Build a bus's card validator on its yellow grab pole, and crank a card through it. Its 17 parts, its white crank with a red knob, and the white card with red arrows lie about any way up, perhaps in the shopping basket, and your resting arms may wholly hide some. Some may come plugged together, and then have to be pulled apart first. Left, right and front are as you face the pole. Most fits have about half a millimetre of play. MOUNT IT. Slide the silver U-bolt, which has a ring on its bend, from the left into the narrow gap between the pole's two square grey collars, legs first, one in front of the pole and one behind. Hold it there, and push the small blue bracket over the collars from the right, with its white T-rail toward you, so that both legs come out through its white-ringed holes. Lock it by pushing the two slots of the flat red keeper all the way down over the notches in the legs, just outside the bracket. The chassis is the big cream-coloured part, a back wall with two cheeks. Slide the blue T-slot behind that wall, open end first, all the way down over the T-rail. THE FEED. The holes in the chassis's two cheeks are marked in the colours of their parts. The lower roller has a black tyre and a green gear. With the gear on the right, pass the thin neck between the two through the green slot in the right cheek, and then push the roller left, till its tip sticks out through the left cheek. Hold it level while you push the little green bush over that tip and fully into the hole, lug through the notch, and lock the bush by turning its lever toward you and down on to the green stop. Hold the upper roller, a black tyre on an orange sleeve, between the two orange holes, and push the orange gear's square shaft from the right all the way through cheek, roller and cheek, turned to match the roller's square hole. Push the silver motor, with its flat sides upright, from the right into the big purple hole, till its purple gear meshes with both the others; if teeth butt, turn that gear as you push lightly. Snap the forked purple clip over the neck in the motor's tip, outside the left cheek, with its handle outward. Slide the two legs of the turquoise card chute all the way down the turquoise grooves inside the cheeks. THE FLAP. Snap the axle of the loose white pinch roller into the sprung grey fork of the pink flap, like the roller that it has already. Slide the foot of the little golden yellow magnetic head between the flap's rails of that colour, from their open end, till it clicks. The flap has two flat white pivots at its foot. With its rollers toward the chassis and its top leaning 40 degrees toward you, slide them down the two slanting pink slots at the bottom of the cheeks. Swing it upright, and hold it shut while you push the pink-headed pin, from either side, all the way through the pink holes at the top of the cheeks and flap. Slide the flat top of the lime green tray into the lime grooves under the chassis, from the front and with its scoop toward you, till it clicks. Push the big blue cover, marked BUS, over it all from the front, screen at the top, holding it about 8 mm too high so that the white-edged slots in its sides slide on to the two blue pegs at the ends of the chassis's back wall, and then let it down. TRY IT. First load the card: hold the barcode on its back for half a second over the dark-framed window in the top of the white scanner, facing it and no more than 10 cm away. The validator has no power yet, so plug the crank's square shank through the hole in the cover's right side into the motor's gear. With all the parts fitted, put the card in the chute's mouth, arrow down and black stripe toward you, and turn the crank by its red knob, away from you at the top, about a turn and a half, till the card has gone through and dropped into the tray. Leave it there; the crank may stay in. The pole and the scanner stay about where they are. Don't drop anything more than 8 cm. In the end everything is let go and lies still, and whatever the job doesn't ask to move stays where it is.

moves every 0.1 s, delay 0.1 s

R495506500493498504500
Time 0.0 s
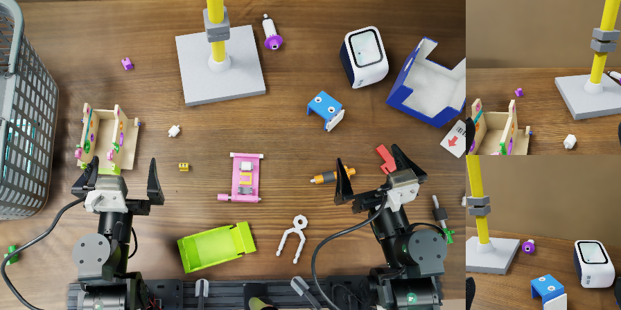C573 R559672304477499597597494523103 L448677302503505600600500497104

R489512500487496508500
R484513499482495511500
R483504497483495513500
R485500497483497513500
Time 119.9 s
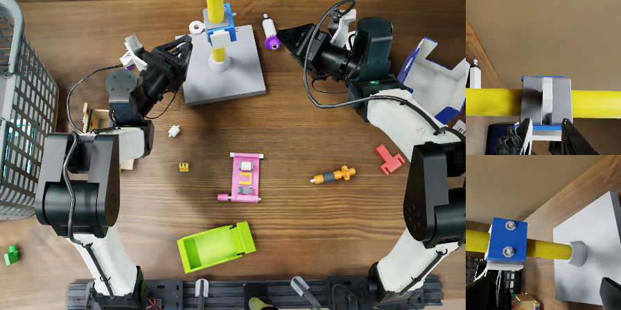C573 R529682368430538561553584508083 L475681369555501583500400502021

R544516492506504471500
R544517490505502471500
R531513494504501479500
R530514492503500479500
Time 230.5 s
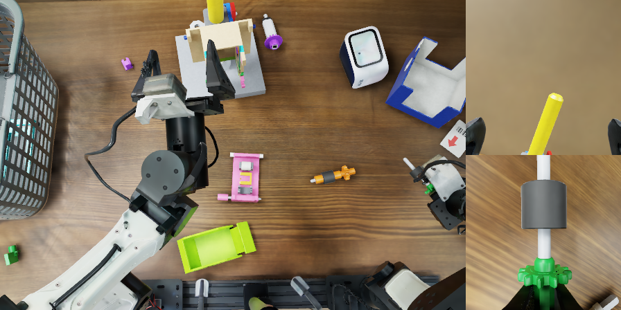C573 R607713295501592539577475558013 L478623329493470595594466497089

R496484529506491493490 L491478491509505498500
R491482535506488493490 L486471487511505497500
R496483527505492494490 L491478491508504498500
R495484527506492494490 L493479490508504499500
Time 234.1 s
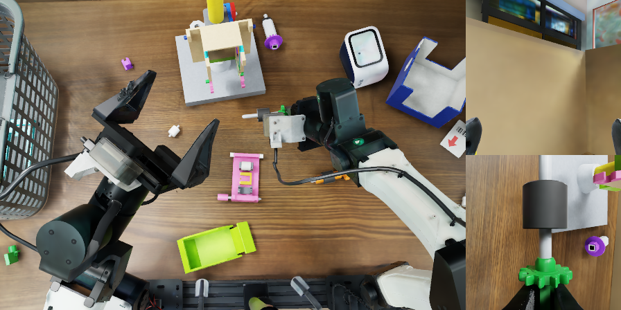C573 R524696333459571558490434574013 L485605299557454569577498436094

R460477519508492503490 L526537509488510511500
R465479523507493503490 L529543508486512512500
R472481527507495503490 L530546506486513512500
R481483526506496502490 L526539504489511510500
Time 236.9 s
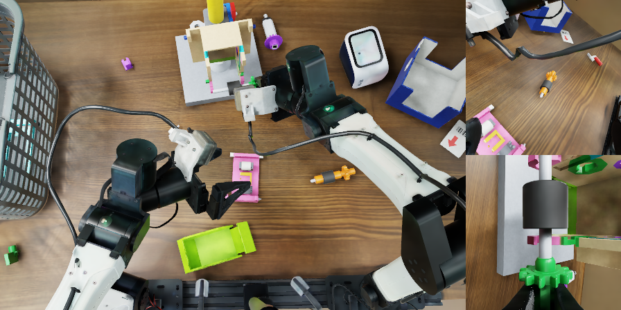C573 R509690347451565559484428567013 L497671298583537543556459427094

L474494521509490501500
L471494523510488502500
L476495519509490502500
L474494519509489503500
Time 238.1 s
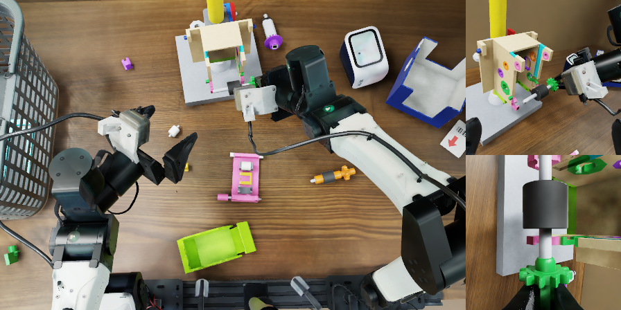C573 R509690347451565559484428567013 L471656314557515581582485445094

L473493509507488504500
L473494508507488504500
L473492508507488504500
L478496507504490503500
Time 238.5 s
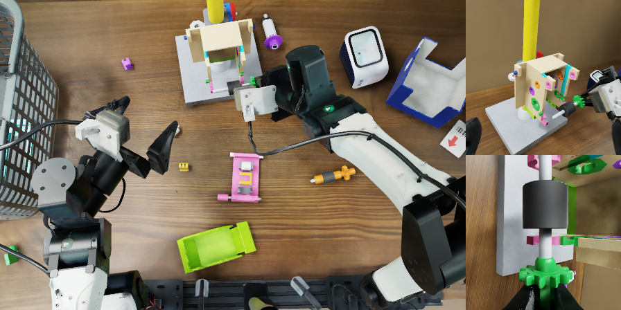C573 R509690347451565559484428567013 L463650316547508588588493454094

L481498506503492503500
L483498505503493503500
L485499504503493503500
L487500504502494502500
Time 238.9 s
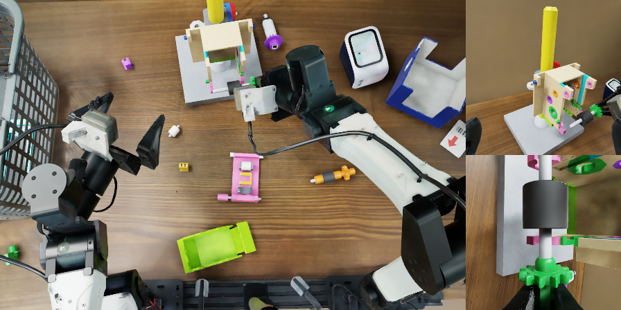C573 R509690347451565559484428567013 L458648317541504591591497459094

L487501504502494502500
L487501504501494502500
L487502504501495502500
L488502504501495502500
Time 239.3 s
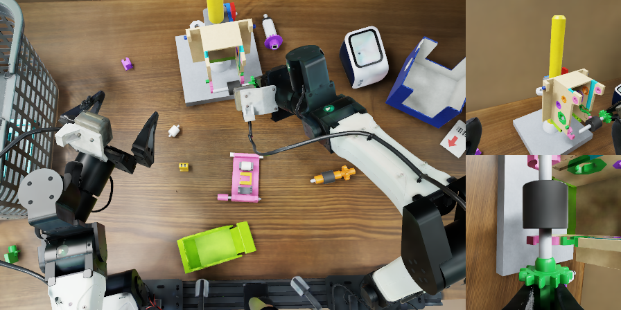C573 R509690347451565559484428567013 L456646317537501593593499463094

L491504504500496502500
L494506504499497501500
L494506504
L495506504
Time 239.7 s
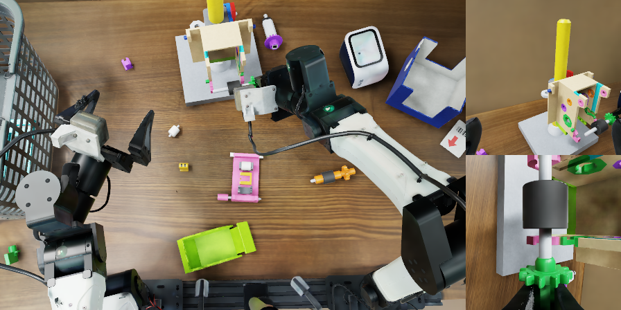C573 R509690347451565559484428567013 L455645317535500594594500465094

L495506504
L496505503
L497503502
L498502501
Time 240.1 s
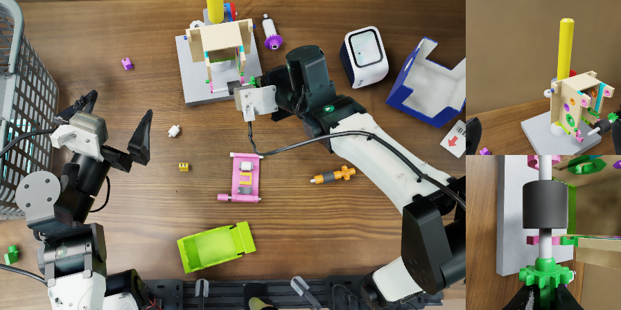C573 R509690347451565559484428567013 L454646317534500594594501466094

L499502501
hold
hold
hold
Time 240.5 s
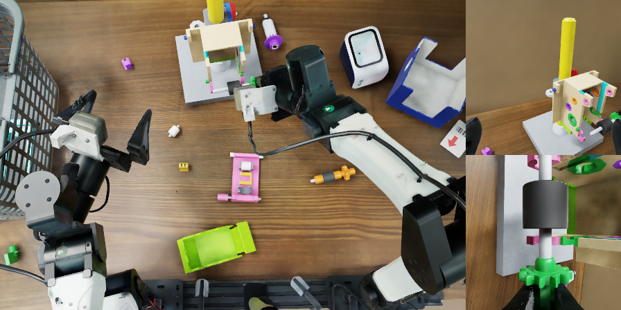C573 R509690347451565559484428567013 L454646317533501594594501467094

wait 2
R501501502500501500490
R503503504500502501490
R504504506500503501490
R504505504
R502505501
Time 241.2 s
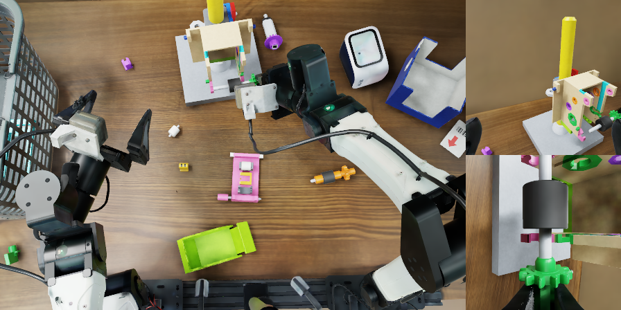C573 R510690349452564560486427566013 L454646317533501594594501467094

R501503500
R501503500
R501503500
R501503500
R501502499
R501502499
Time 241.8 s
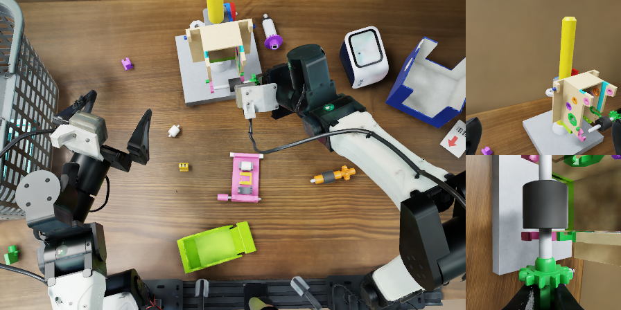C573 R510690349452564560486427567013 L454646317533501594594501467094

hold
hold
hold
hold
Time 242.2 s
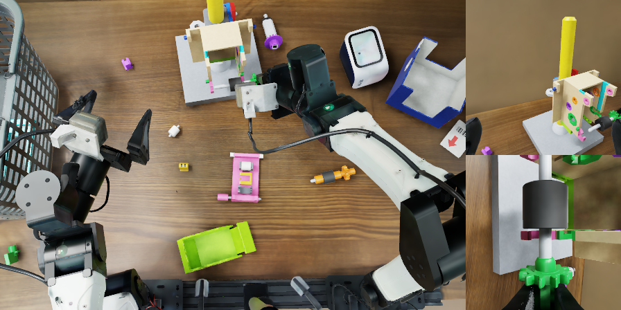C573 R510690349452564560487427567013 L454646317533501594594501467094

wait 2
R498501501
R497500503500501499490
R496499504
R497497507
R497494510
R497494509
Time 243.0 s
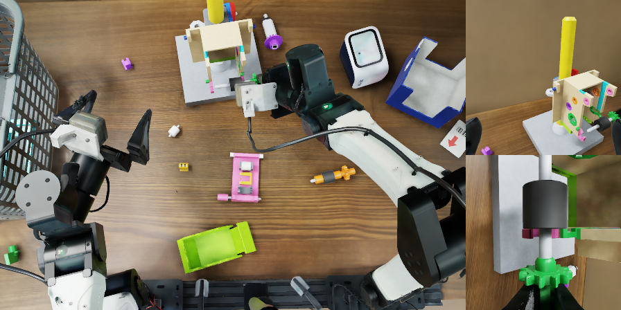C573 R510691351454565561487427568013 L454646317533501594594501467094

R497495506
R497495503
R497494503
R498494503
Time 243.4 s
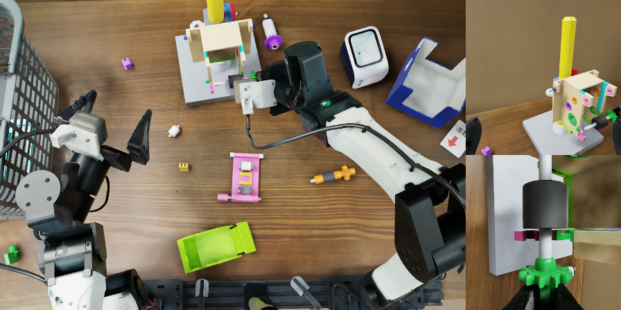C573 R510692351454565561487428568013 L454646317533501594594501467094

R498495503
R498496502
R499498501
R499499500
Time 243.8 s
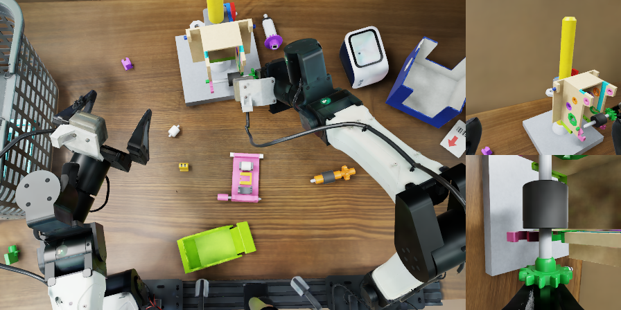C573 R509690352454564561488427567013 L454646317533501594594501467094

hold
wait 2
R499501502
R499501503500498500490
R499501505
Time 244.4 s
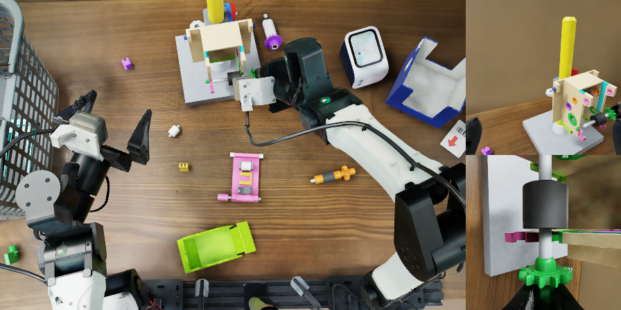C573 R509690353454564561488427567013 L454646317533501594594501467094

R499501506
R499500509
R499500511
R499500511
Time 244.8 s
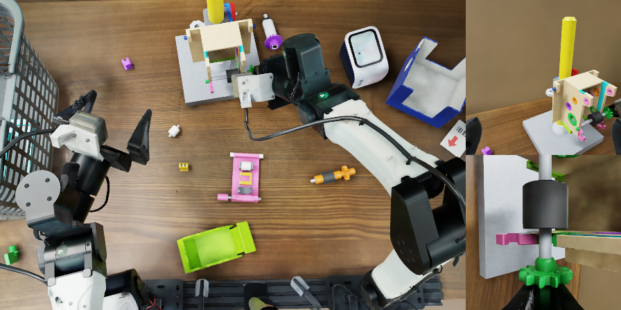C573 R508690356453564561487427567013 L454646317533501594594501467094

R499501510
R500501507
R500501509
R500501511
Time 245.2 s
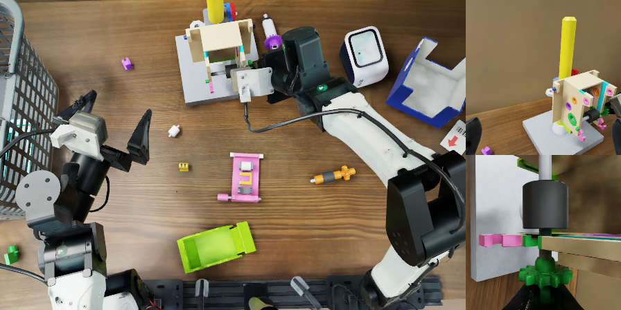C573 R508690357452565559485428567013 L454646317533501594594501467094

R500501512
R500501510
R501501508
R502501507500503501490
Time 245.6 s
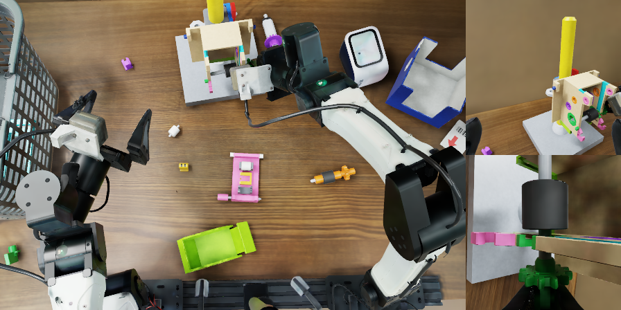C573 R507690358451565558483428567013 L454646317533501594594501467094

R501501507500503502490
R501501507500503502490
R502501507500503502490
R502501507500503501490
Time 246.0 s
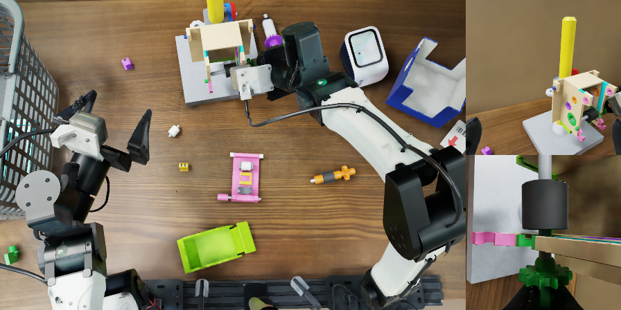C573 R507691359451565558483428567013 L454646317533501594594501467094

R502500506500504501490
R502500506500504501490
R502500506500504501490
R502500506500504501490
R502500506500504501490
R502500506500504501490
R502500506500504501490
R502500506500504501490
R502500505500504501490
R502500506500504501490
R502500503501505501490
R502499501501505501490
R503499500501506501490
R505499499501508501490
R506500501501508501490
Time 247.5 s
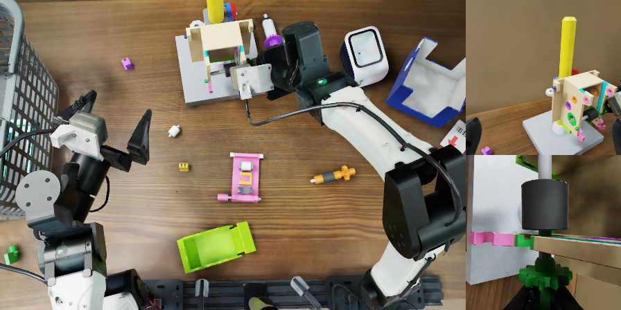C573 R507691359450565558483428567013 L454646317533501594594501467094

R507500503500508501490
R507500503500508500490
R507500502500508500490
R507500502500508500490
R507500503500508500490
R507500503500508500490
R507500503500508500490
R507500503500508500490
R507500503500508500490
R507500503500508500490
R507500503500508500490
R507500503500508500490
R507500503501508500490
R507500503500508500490
R508500501501509499490
R508500499501511498490
R508501500501511497490
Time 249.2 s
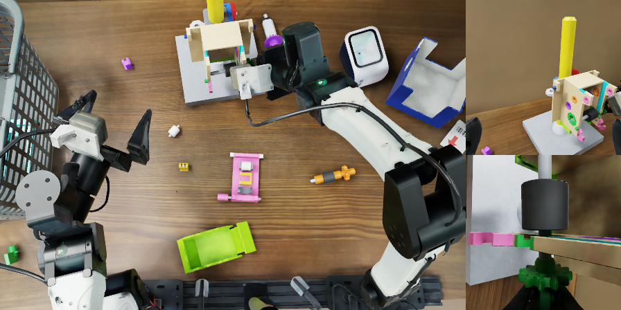C573 R507691359451565558484428567013 L454646317533501594594501467094

R508501502501511497490
R508501503501510498490
R508501503501510498490
R508502502500509498490
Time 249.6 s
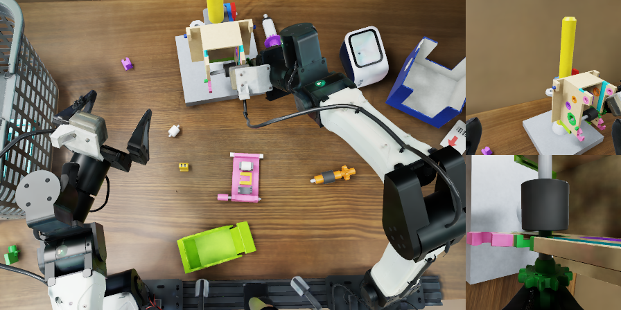C573 R507691359452565559484427567013 L454646317533501594594501467094

R508502502500509498490
R508501503501509498490
R508501503500509498490
R508501502500509498490
R508501503501509499490
R508501503501509499490
R508502502500509498490
R508502502500509498490
R508501502500509499490
R508501503500509499490
R507500502501509499490
R506497501501509499490
R506497501500509498490
R505497501500509498490
R505497504501509499490
R506497507501509499490
R506497507501508499490
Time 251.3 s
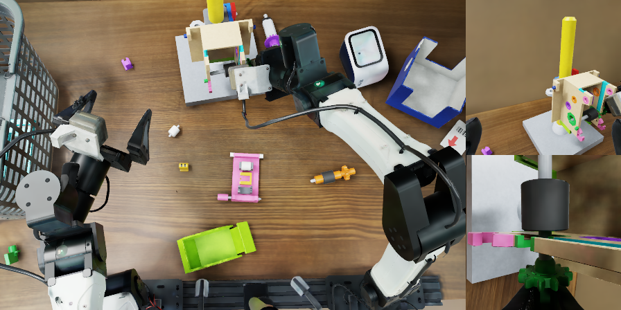C573 R507691359453565559485428567013 L454646317533501594594501467094

R506497506501508499490
R506497507501508499490
R506497507501508499490
R505497507501508499490
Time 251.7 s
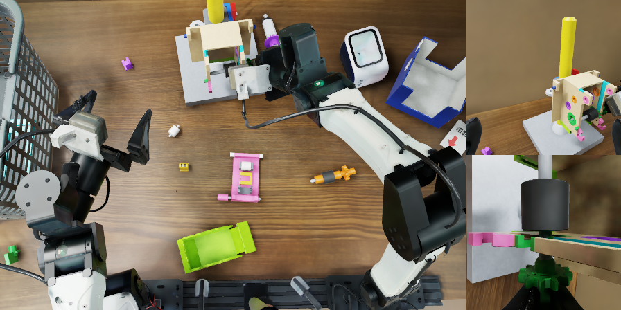C573 R507691359453566559485428568013 L454646317533501594594501467094

R505497507502508499490
R506497507502508499490
R506497507502508499490
R506497507502508499490
R505497507502508499490
R506497507501508499490
R506497507502508499490
R505497507502508499490
R506498506502508499490
R507498505502508499490
R508499504502508499490
R509500502502508499490
R509501503502508499490
R509501503502508499490
R508502505501508499490
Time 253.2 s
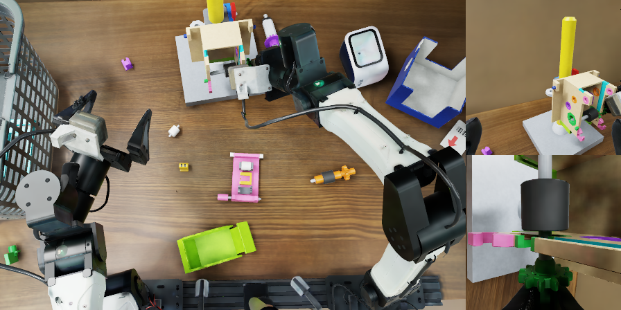C573 R507691359454566559485428568013 L454646317533501594594501467094

R508502506501508499490
R508501506501508499490
R508501506501508499490
R508501506501508499490
R508501506501508499490
R508501506501508499490
R508501506501508499490
R508501506501508499490
R507501506501508499490
R508501506501508499490
R508501506501508499490
R507501506501508499490
R507501506501508499490
R508501506501508499490
R509501504501508499490
R511500503502508499490
R510501504501508499490
R510501505501508499490
R509501506501508499490
R509501508501508499490
R509501508501508499490
R508501508501508499490
R507501508501508499490
R508501508501508499490
R508501508501508499490
R508501508501508499490
R508501508501508499490
R508501508501508499490
R507501508501508499490
R507501507501507499490
R508501508501508499490
R508501508501508499490
R507501508501508499490
R507501503501508499490
R507500499502508499490
R509501498501508499490
R510501496501508499490
R511501497501508499490
R512501499500508499490
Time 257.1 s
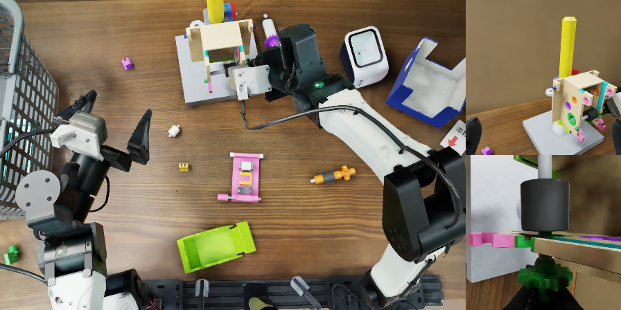C573 R507691359454565560485427567013 L454646317533501594594501467094

R511501500500508499490
R511501502500508499490
R510501504500508499490
R509501505500507499490
R508501507500507499490
R506501509500507499490
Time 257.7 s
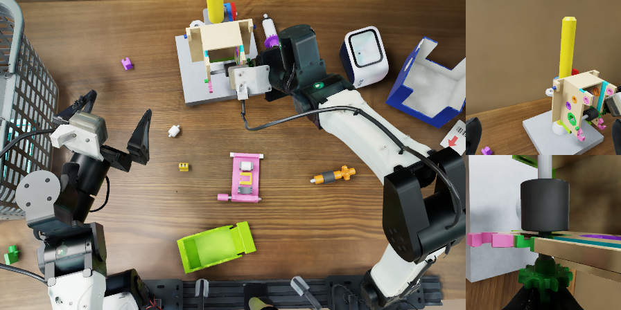C573 R508691359455565561486427567013 L454646317533501594594501467094

R505501508500506499490
R505501508500506499490
R505501508501506499490
R505502508501506499490
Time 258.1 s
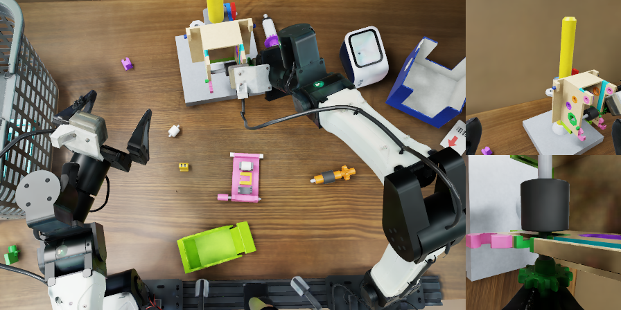C573 R508691359455566561486428568013 L454646317533501594594501467094

R505502508501506499490
R505502508501506499490
R505502508501506499490
R505502508501506499490
R505502508501506499490
R505502508501506499490
R505502508501506499490
R505502508501506499490
R505502508501506499490
R504501505503506499490
R504501503505506499490
R505501502505506499490
R505502500505507500490
R505502498507507500490
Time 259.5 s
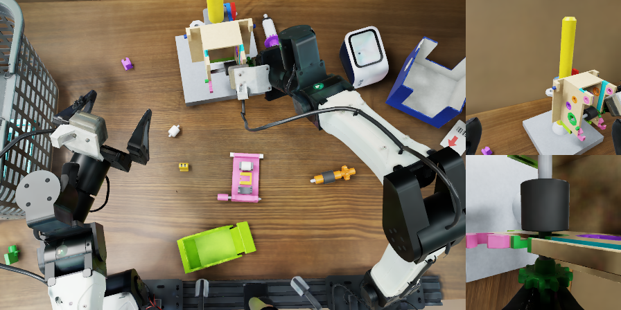C573 R507690360454563563486425564013 L454646317533501594594501467094

R505501498509507501490
R506502498510506500490
R508503499510505500490
R507503499510504499490
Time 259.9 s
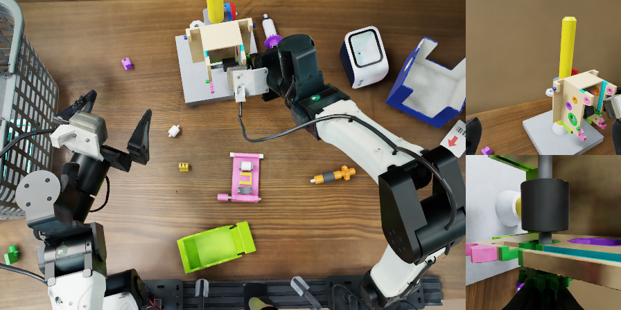C573 R506690362454552571490417555013 L454646317533501594594501467094

R507502498507504498490
R508502498504504497490
R508502498502504497490
R508502498502504497490
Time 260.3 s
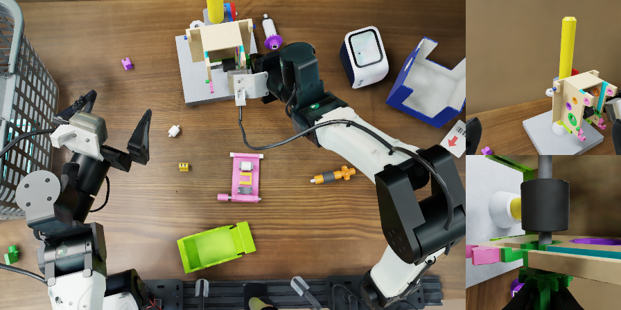C573 R506690362453549574492415551013 L454646317533501594594501467094

R508502498502504497490
R508502498502504497490
R508502498501504497490
R508502498501504497490
